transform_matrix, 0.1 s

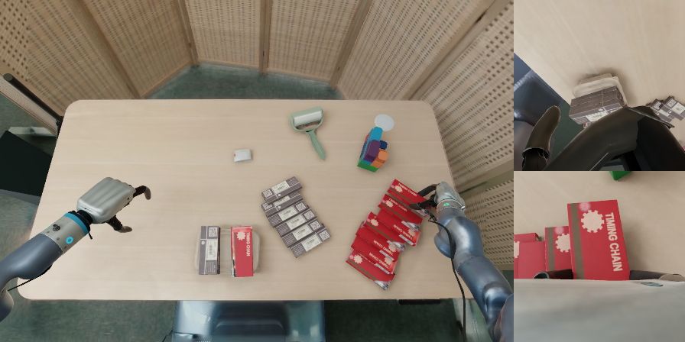R 457 -516 48, 22 54 -81, 68 -68 -27, 52, tips -19 92 121, -37 134 138, -41 83 88, -49 72 69, -62 80 53. L 370 276 211, -18 -43 -88, 92 -39 0, 76, tips 17 76 131, 31 139 140, 31 77 82, 45 70 68, 61 81 61. Camera 223 -27 897, 36 1 -93, 2 -100 0
right matrix: 0.695 0.683 0.225 0.457 0.494 -0.681 0.541 -0.516 0.522 -0.265 -0.810 0.048; gripper: 0.052; thumb: -0.019 0.092 0.121; index: -0.037 0.134 0.138; middle: -0.041 0.083 0.088; ring: -0.049 0.072 0.069; little: -0.062 0.080 0.053
left matrix: 0.344 0.922 -0.180 0.370 0.815 -0.388 -0.431 0.276 -0.467 0.001 -0.884 0.211; gripper: 0.076; thumb: 0.017 0.076 0.131; index: 0.031 0.139 0.140; middle: 0.031 0.077 0.082; ring: 0.045 0.070 0.068; little: 0.061 0.081 0.061

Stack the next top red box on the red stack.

right matrix: 0.689 0.692 0.218 0.455 0.503 -0.672 0.543 -0.507 0.522 -0.265 -0.811 0.065; gripper: 0.028; thumb: -0.019 0.091 0.121
left matrix: 0.344 0.922 -0.180 0.370 0.815 -0.388 -0.430 0.276 -0.466 0.002 -0.885 0.212; gripper: 0.082; thumb: 0.017 0.077 0.131
